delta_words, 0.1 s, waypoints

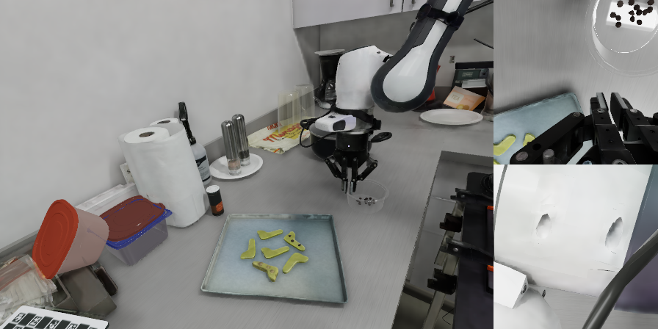R 222 396 567, -5 99 -13, 87 -2 -50, 12. Camera 488, -6 45 89, 99 13 0

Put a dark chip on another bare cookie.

R right 18 up 7 away 25 tipnear 1 cw 2 tipleft 2 close 1
